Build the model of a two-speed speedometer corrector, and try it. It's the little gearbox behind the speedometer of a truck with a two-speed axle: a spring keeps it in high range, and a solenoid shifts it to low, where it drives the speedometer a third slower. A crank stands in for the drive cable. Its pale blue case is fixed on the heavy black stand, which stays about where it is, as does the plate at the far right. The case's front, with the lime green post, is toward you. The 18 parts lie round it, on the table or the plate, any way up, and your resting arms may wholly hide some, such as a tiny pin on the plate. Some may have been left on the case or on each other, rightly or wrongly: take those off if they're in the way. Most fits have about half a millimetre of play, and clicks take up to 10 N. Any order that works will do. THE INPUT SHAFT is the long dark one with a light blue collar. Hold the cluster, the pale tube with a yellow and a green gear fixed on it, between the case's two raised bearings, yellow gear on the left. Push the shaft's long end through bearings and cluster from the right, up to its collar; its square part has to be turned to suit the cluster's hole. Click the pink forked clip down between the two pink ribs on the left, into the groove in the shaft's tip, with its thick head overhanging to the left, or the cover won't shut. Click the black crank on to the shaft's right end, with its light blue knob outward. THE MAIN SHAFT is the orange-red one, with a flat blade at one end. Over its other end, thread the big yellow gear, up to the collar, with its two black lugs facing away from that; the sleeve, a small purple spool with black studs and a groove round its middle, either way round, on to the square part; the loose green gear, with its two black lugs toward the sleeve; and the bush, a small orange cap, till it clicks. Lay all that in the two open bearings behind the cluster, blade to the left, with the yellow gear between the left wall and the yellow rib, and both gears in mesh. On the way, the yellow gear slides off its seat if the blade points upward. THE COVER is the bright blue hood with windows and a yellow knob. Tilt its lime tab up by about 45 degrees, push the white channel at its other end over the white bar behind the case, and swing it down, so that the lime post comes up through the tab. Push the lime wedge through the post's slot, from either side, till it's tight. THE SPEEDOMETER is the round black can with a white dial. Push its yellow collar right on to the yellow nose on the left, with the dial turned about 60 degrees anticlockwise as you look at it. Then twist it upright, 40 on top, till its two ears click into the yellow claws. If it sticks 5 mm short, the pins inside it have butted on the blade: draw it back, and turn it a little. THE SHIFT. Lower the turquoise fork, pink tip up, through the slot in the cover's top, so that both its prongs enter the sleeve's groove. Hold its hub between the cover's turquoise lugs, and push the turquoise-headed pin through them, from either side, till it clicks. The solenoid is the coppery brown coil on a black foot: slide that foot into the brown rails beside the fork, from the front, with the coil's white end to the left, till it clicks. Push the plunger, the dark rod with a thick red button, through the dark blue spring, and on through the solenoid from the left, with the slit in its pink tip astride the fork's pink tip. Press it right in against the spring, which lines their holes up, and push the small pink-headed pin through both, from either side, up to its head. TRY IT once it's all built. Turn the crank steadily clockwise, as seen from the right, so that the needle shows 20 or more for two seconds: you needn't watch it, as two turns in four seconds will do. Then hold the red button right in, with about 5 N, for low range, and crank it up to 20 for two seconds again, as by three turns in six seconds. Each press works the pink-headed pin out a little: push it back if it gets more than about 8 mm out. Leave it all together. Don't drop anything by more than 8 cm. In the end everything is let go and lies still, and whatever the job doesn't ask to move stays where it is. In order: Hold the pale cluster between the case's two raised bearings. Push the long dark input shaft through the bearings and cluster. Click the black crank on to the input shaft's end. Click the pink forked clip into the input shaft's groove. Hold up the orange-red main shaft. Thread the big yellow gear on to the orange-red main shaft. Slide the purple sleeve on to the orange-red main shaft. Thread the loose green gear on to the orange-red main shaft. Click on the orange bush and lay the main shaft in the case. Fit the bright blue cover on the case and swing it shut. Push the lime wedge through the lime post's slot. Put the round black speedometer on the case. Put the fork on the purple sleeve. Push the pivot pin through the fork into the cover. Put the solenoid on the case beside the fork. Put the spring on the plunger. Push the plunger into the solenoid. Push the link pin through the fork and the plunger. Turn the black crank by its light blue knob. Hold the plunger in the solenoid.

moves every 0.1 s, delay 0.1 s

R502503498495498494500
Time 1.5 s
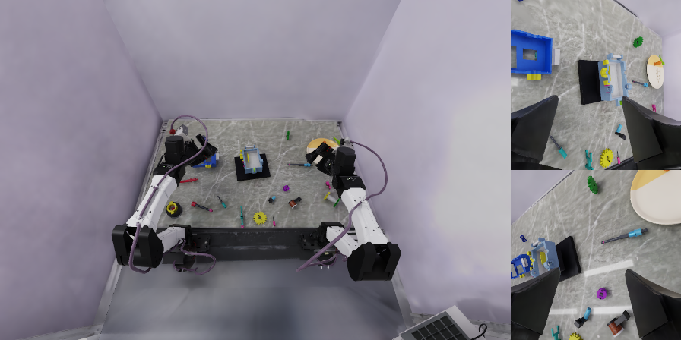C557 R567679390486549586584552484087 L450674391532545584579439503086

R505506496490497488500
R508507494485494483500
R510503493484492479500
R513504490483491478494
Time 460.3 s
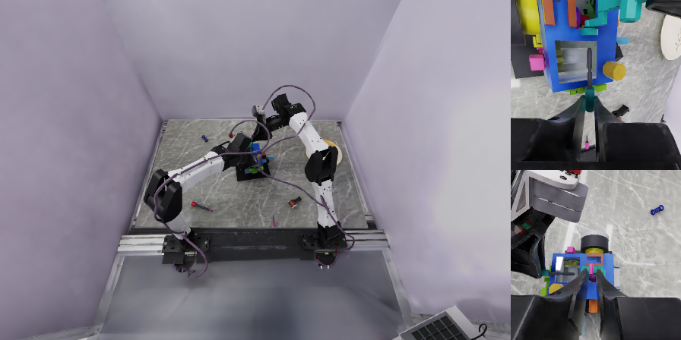C557 R495675410411543486484499599012 L500693389535575556585449515011

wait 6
R499504500
R499506500
R499508500
R499511500
R500511500
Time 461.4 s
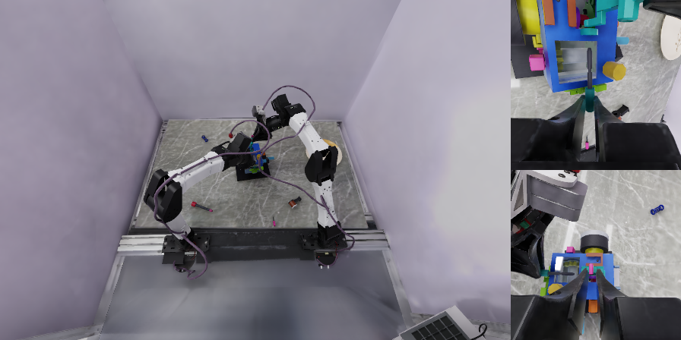C557 R495677410411543485484500599012 L500693389535575556585449515011

R500509500
R500507499
R500505499
R500503499
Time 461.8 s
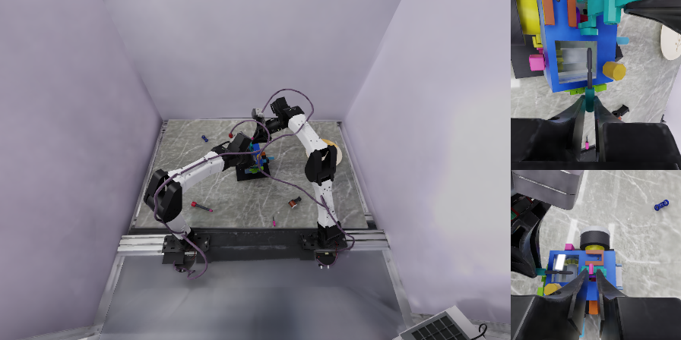C557 R495681410411543485484502599012 L500693389535575556585449515011

R500502499503500502490
R500502499503500502490
R500502499
R499501500
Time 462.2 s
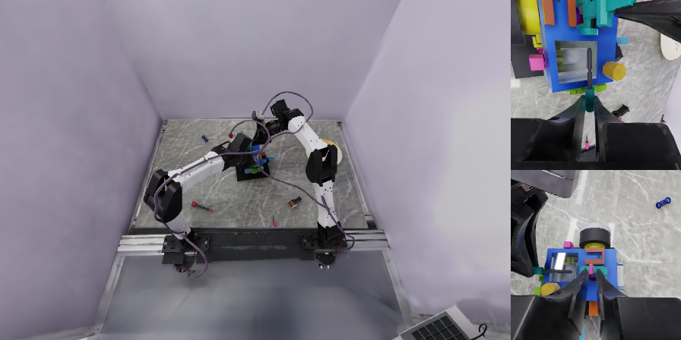C557 R495683410411543485484500599012 L500693389535575556585449515011

R500502500
R500503499
R500503499
R500503499
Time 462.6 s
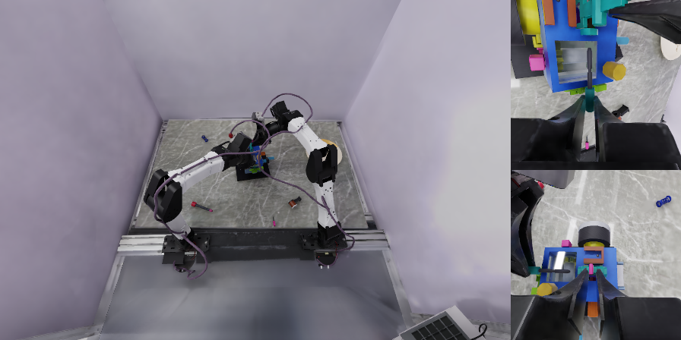C557 R495685410411543485484501599012 L500693389535575556585449515011

R500502499
hold
hold
hold
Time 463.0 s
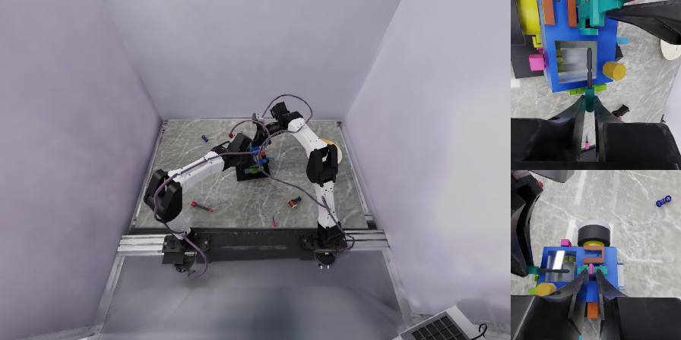C557 R495686410411543486484500599012 L500693389535575556585449515011

hold
hold
hold
hold
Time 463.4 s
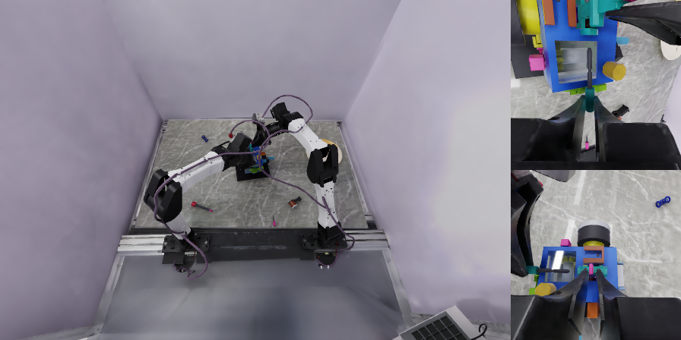C557 R495686410411542486484499599012 L500693389535575556585449515011

hold
R501500499
R501498498
R501498499
R501497499
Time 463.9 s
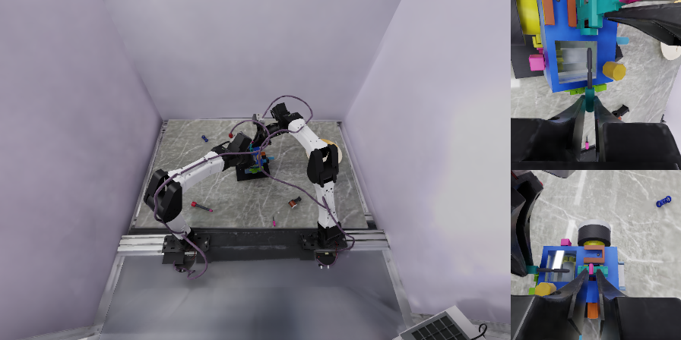C557 R495686410411542486484499599012 L500693389535575556585449515011

R500496499
R500496499
R500496499
R500496499
R500496499
R500496499
R500497499
R500497499
hold
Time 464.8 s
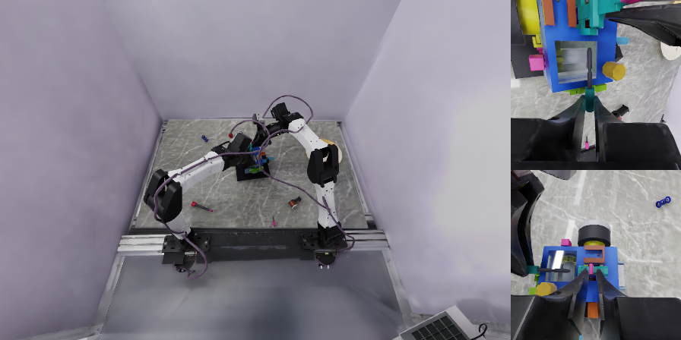C557 R495686410410542486484499599012 L500693389535575556585449515011

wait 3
R499501500499500499490
R499502500499501499490
R499503501
R499506501
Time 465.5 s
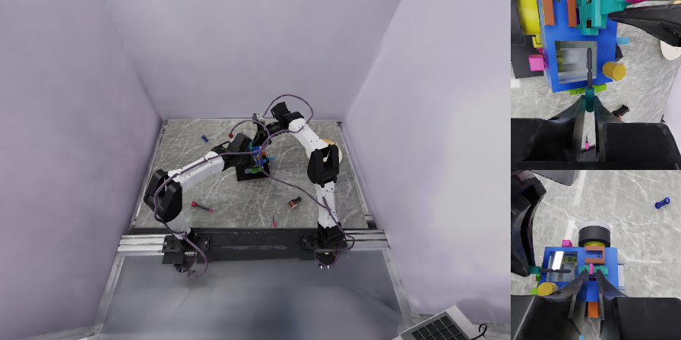C557 R495685410410542486484499599012 L500693389535575556585449515011

R499508501
R499509501
R499512501
R499515501
R499515500
R499513500
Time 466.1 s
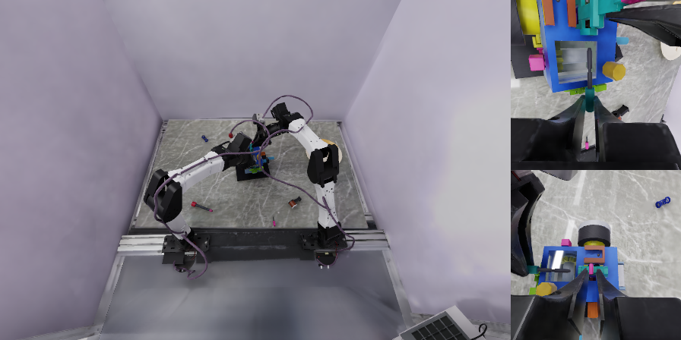C557 R495686410410542486484499599012 L500693389535575556585449515011

R499510500
R499508500
R499507500
R499507500
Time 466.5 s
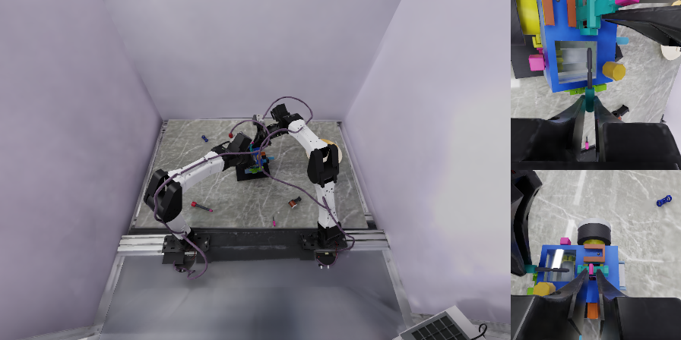C557 R495687410410542486484499599012 L500693389535575556585449515011

R499506500
R499504500
R500502500
R500502501
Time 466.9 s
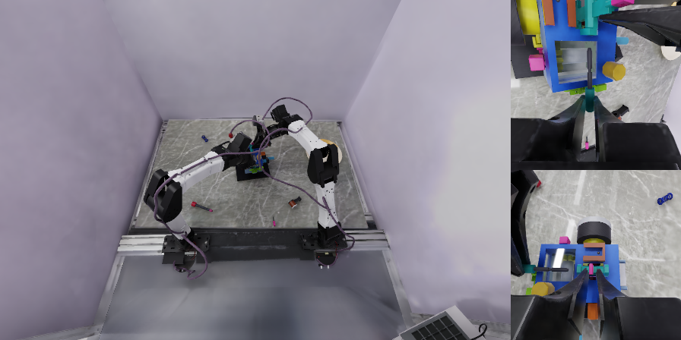C557 R495689410410542486485500599012 L500693389535575556585449515011

hold
R499501500
R498501500
R499501499 L500500502501500500490
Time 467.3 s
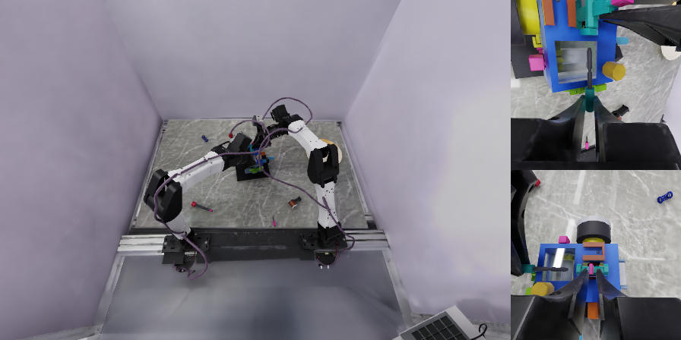C557 R495689410411543487485500599012 L500693389535575556585449515011

R499501500 L500501504502499500490
L500501506503499500490
L499502507503499501490
L498503508503499501490
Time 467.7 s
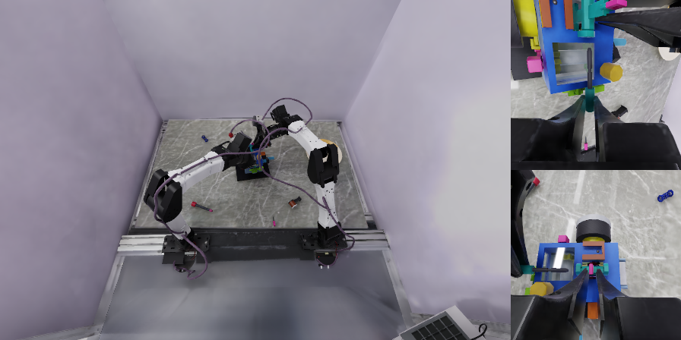C557 R495689410411543487486500599012 L501692390536573557584448514011

L497505508503498502490
L497506506503498503490
L496506505503498503490
L496506503502499503490
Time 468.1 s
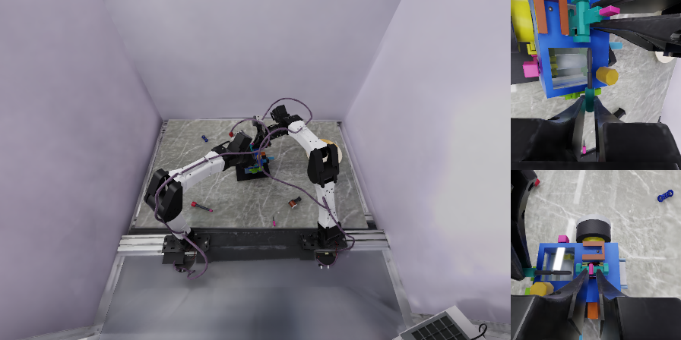C557 R495689410411543487486500599012 L502692391536572559584447514011

L495507503501499503490
L495508502500499503490
L495508501500499503490
L496507500500500503490
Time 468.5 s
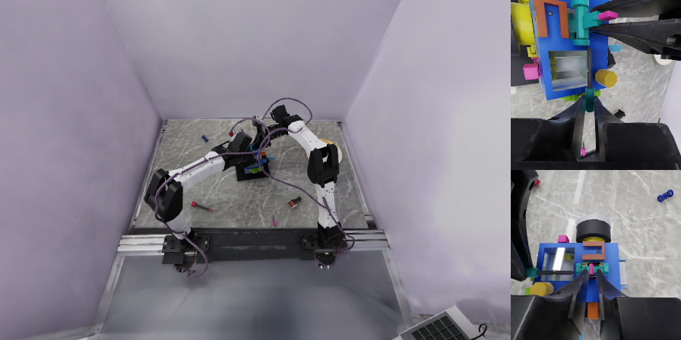C557 R495689410411543487486500599012 L501692392535572560584447514011

L496506499
L496506499
L497506498
L498506498
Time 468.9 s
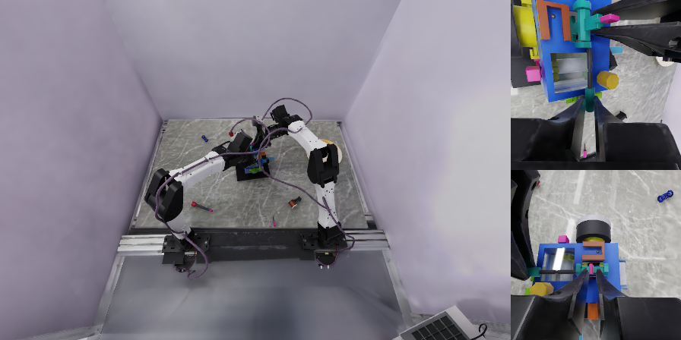C557 R495689410411543487485500599012 L501693392535572560584448513011

L498504498
L499502499
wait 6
R499498499501499501490
L499501500
L498501501
L498501501
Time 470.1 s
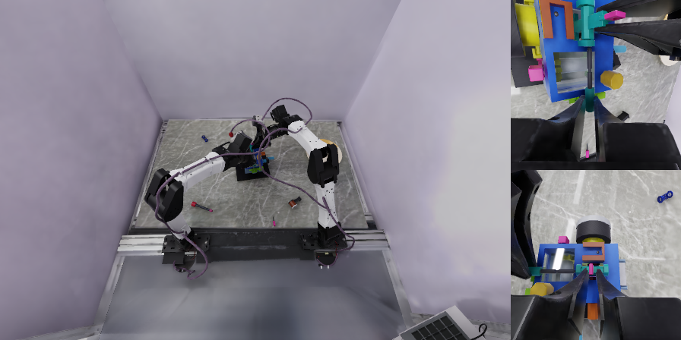C557 R495689410411543487485500599012 L500693392534572560585449513011

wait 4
L501499500500500500490
L501499501501500501490
L501500502
L500500503
L500499505
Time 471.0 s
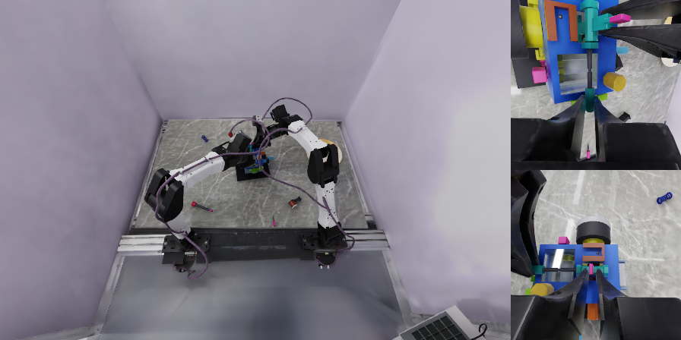C557 R495689410411543487485499599012 L500694392534573560585449514011

L500499506
L500498509
L499498512
L499498513
L499498516
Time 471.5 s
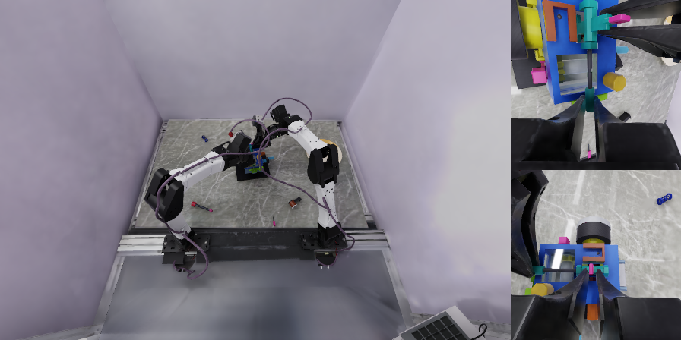C557 R495689410410542487485499599012 L500694392535573559585449513011

L497499518
L497499519
L497499520501498501490
L497500522502497501490
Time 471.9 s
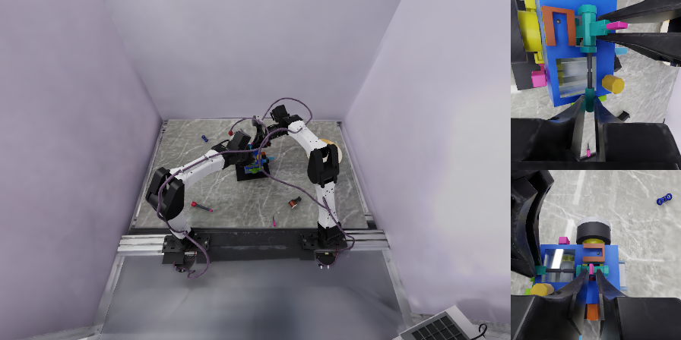C557 R495689410410543487485499599012 L500693394535573559585449513011

L498500518502498501490
L498500514502498502490
L498500511
L499500508
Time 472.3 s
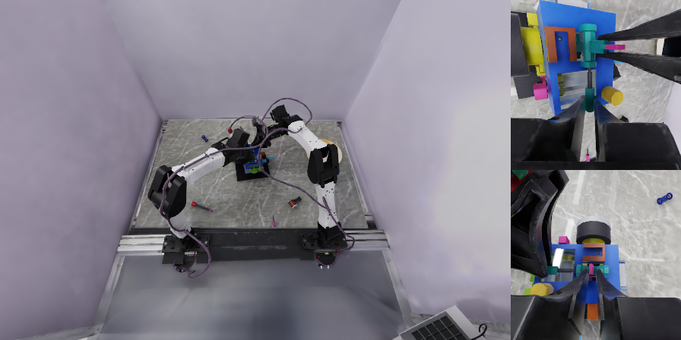C557 R495689410410543487485499599012 L499693397535572560585448513011

L499500507
L499500507
L499500506
L499500506
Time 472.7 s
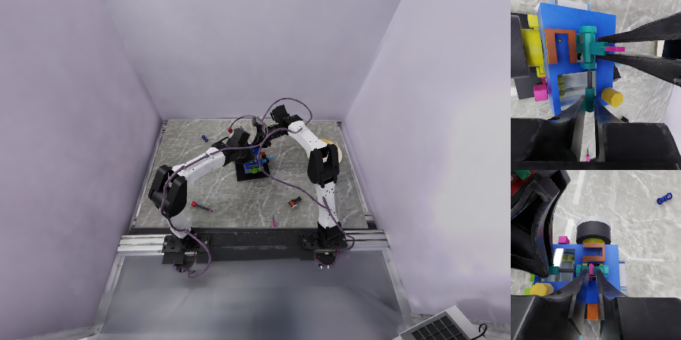C557 R495689410410543487485499599012 L499693398535572560585449513011

L499500506
R500500500500500500514 L498500508
R500500500500500500509 L498500510
R500500500500500500508 L498499511
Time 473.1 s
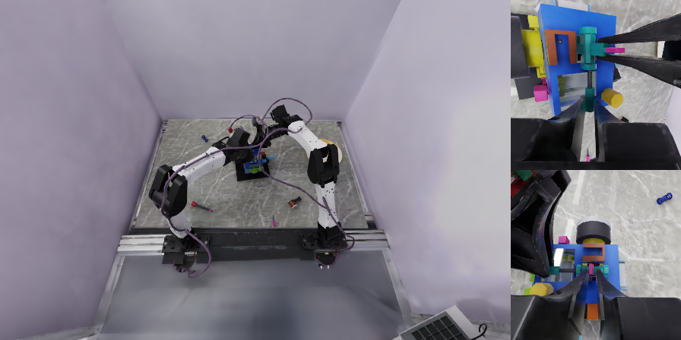C557 R495689410410542487485499599022 L499693398534573560585449513011

L498499512
L498500510
L498499508
L498499508
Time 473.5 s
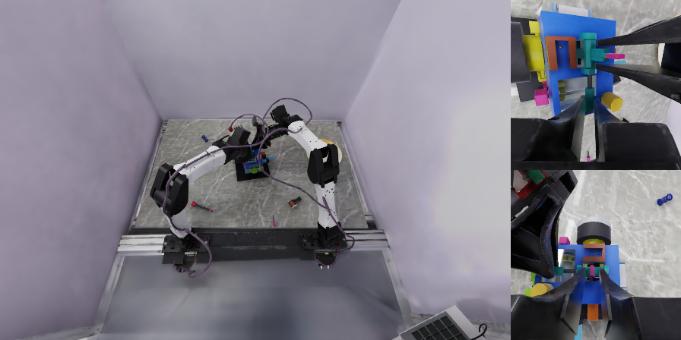C557 R495689410410542486484499599020 L499693399534573559585450513011

L498499507
L499499507
L498499507
L498499507
L498499507
L499500505
L500500503
L499500506
L498500509
L498500510
L497499513
L497499516
L497499516
L497499519502497500490
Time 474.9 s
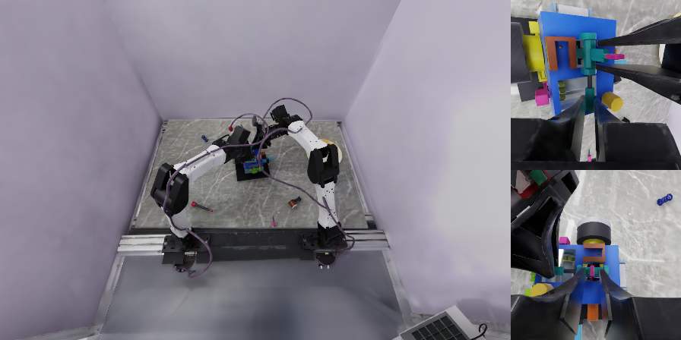C557 R495689410410542486484499599020 L499693399534574558586451513011

L497499522503497499490
L497499522503496499490
L497500522504496499490
L497500522505496499490
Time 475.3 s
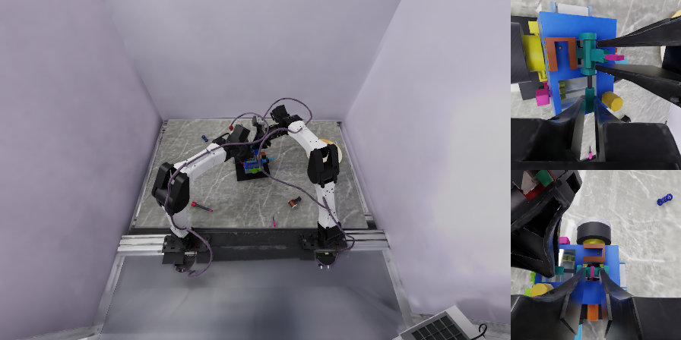C557 R495689410410542486484499599020 L499693399535575556586451513011

L497500522505495499490
L497499521505495499490
L497499522505495499490
L497499522505495499490
L497499522505495499490
L497500522505495499490
L498500520505495499490
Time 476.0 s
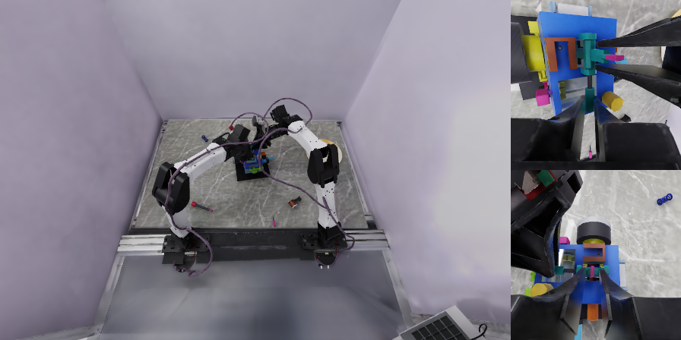C557 R495689410410542487485499599020 L499693400534575556586451513011

L498500518505495499490
L495489528510492498490
L491478537515489497490
L487468546519487496490
L483457554524484496490
L482448560528482494490
L483448556526483494490
L483438552527484493490
L483439549527484493490
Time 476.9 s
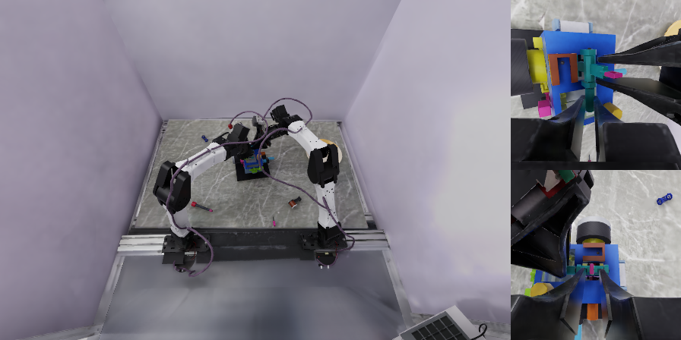C557 R495689410410542487485499599020 L498693403533573560586451513011

L483439549526484493490
L484439548526484493490
L484439547526485493490
L484439547526485493490
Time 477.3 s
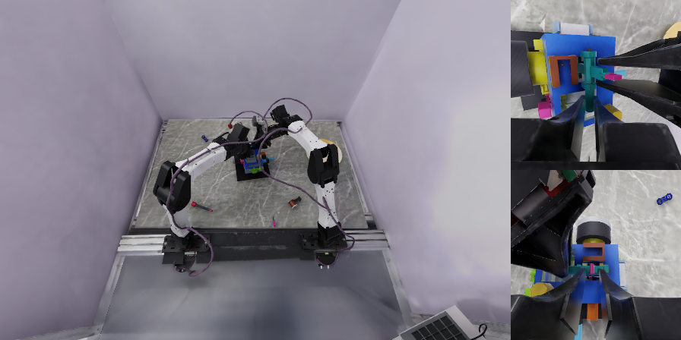C557 R495689410410542487485499599020 L498693404533573560586451513011

L484439547526485493490
L484439547526485493490
L484439547526485493490
L484439547526485493490
L484439547526485493490
L484439547526485493490
L484439547526485493490
L484439547526485493490
L500500500500500500490
hold
L499498502
L499498502
L499498502501499500517
L499498502501499500517
L499498502501499500516
L496502499
L496502499
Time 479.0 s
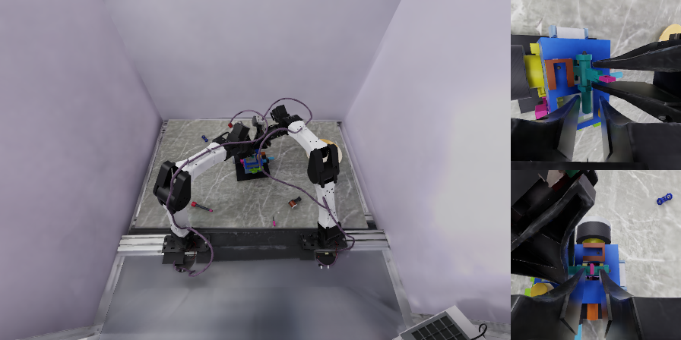C557 R495689410410542487485499599020 L499692405534571562585449512027

L496502499
L496502499
R507488501 L496502499
R515477503 L496502498
R524468498500500495500 L496502499
R532466493500500491500 L497502498
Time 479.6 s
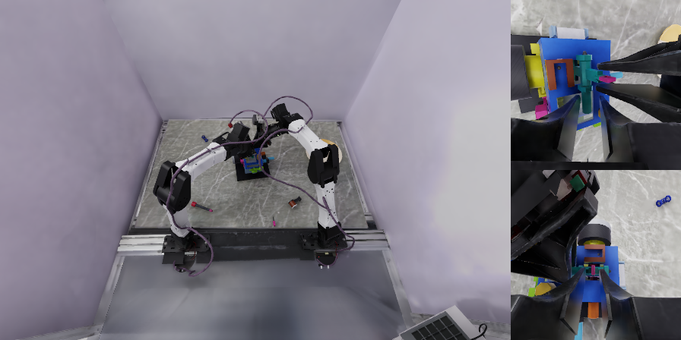C557 R496682410410542487484496599020 L499692405533571562585449512027

R529485490497500491500 L497502498
R531506477495499485500 L497502498
R531521467493498480500 L498502498
R528520468495498480500 L498502498
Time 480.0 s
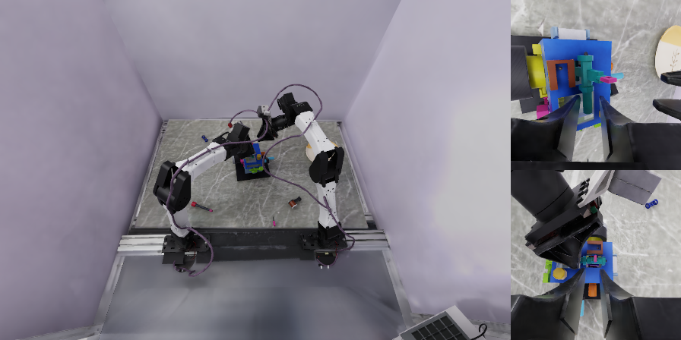C557 R503676408414550488483495599020 L498692405533571562586450513027

R529515463498497480540 L498502498
R531512461501496481540 L499502498
R530514459501496481531 L499502498
R528517458502495481500 L499502498
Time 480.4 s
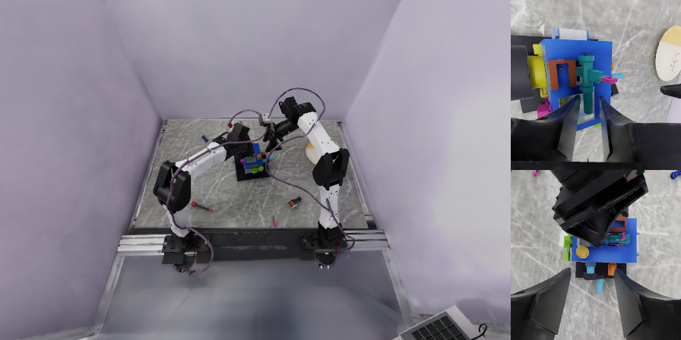C557 R512678398425564487481497598060 L498692405532571562586450513027

R527521459503495481500 L499502498
R528525459503495481500 L499501498
R528526462503495481500 L500501498
R527526465505494482500
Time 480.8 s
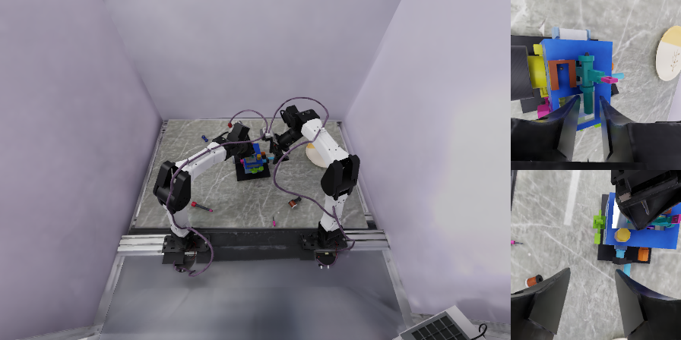C557 R520683384437576485476499597060 L498692405532571562586450513027

R525527467505494482500
R525529467505494482500
R524530468506494483500
R525530469506494483500
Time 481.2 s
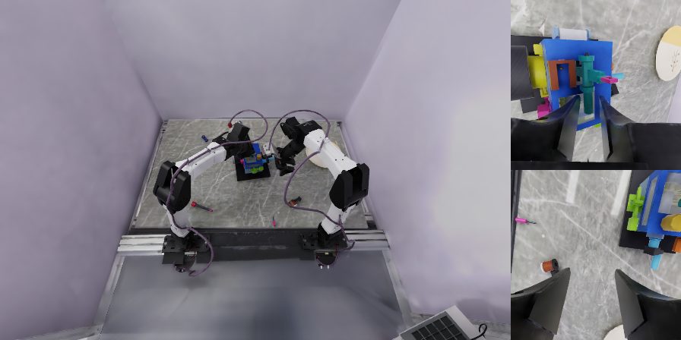C557 R528690370452587486470498595060 L498692405532571562586450513027

R525532470506493483500
R524532471506493482500
R524533472506493482500
R524535473506493481500
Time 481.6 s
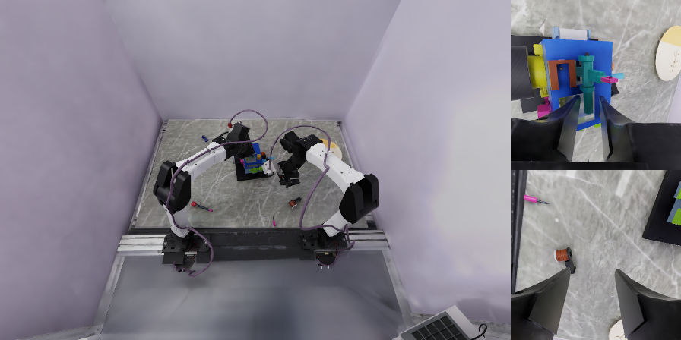C557 R535698359466593488461498592060 L498692405532571562586450513027

R525536475507493481500
R523533479507494482500
R522533483507495482500
R520529488506496484500
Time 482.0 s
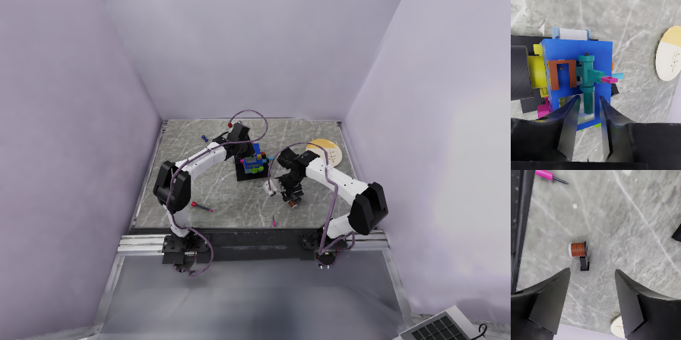C557 R540706352480598492453497588060 L498692405532571562586450513027

R518527491505497485500
R516524493505498486500
R513517496504499489500
R511516498502500491500
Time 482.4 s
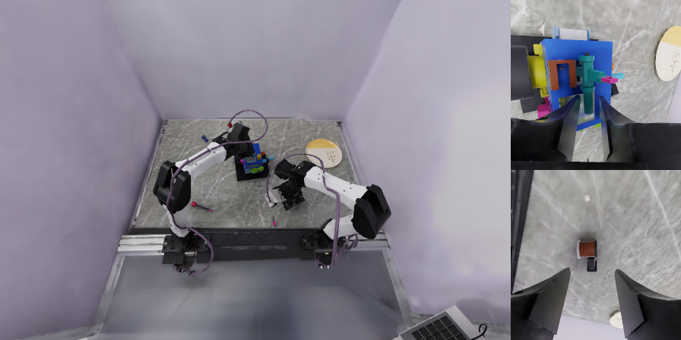C557 R543712349490599497448497585060 L498692405532571562586450513027

R511515500501501493500
R510516499500501494500
R510517498500500494500
R509516498500500494500
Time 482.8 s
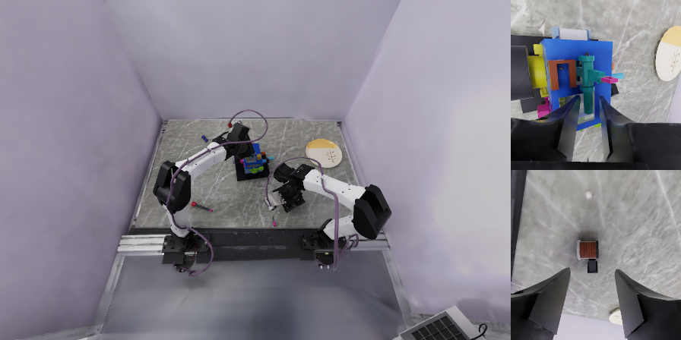C557 R544714349492600500448496585060 L498692405532571562586450513027

R509516498500500494500
R509515498500500494500
R508512498499500494500
R507510498499500495500
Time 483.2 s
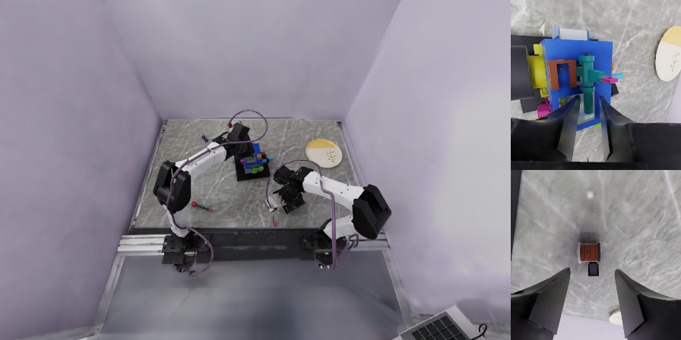C557 R545717349493600501447495585060 L498692405532571562586450513027

R507508497498500495500
R507508497498500495500
R508508496497500495500
R508508496497500495500
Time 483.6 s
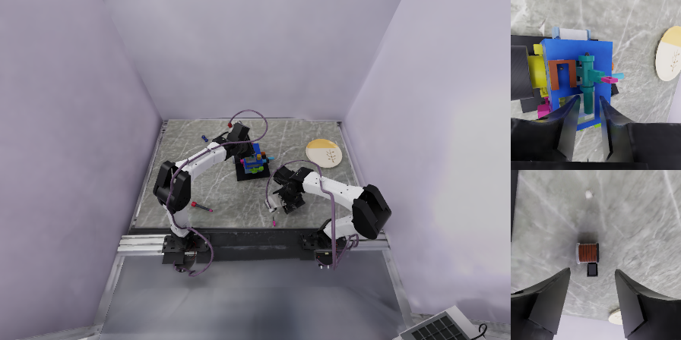C557 R545717350493600502447495585060 L498692405532572562586450513027

R507508496497500495500
R506506497498500496500
R504504498498500497500
R503501498
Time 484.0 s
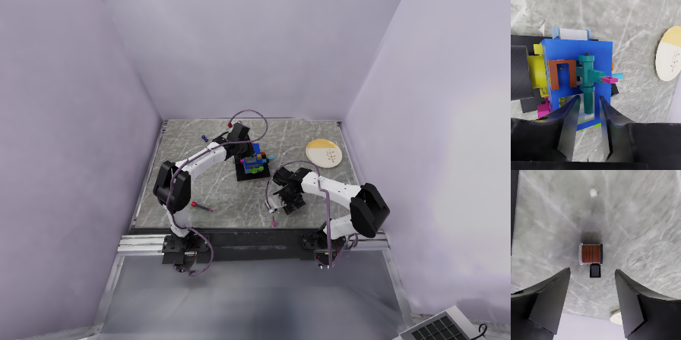C557 R547719349497600500447498585060 L498692405532572562586450513027

R501500499
R501500499
hold
hold
hold
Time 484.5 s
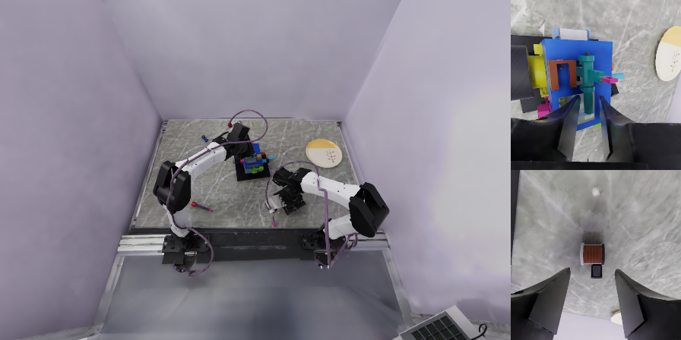C557 R547719349497600500447499585060 L498692405532572562586450513027

hold
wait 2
R502507502
R504513503
R504515504
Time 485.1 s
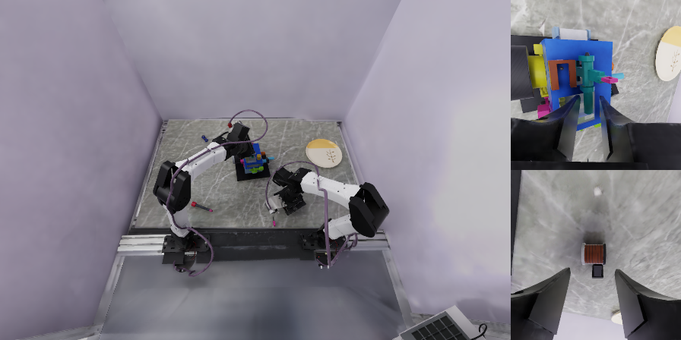C557 R548720348498600499447500585060 L498692405532572562586450513027

R503516505
R499513507502500502500
R498512507503500502500
R498512507503500502500
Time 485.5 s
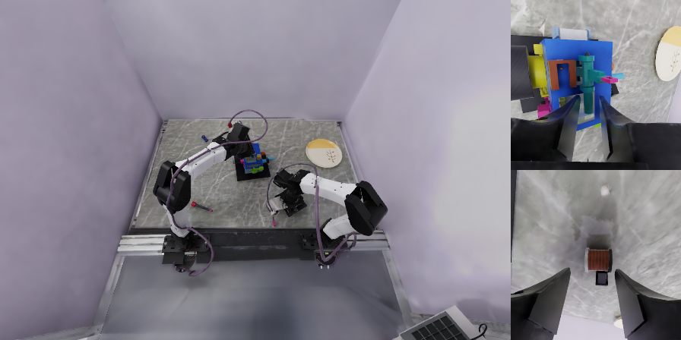C557 R549724348500600498447502585060 L498692405532572562586450513027

R498510507503500502500
R499510507502500502500
R499510507502499502500
R499508507502499502500
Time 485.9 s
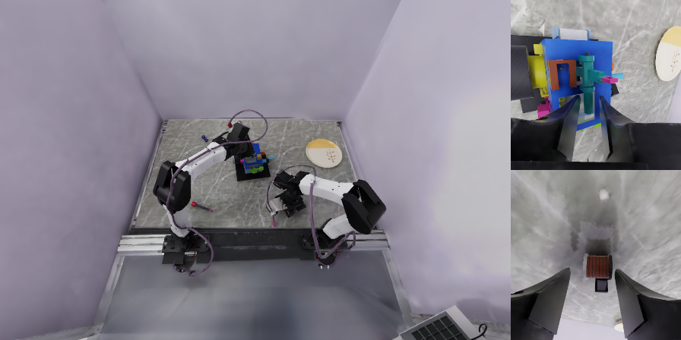C557 R550727348499600498448501585060 L498692405532572562586450513027

R499506506502499502500
R498503506502499502500
R498502505
R498502504
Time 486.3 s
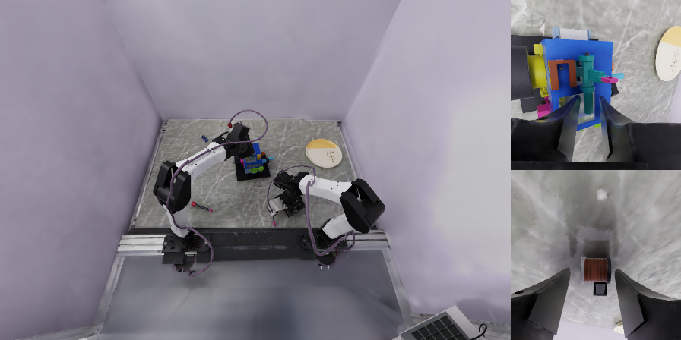C557 R549728349499600498447501585060 L498692405532572562586450513027

R498502503
R499502503
R499501502
hold
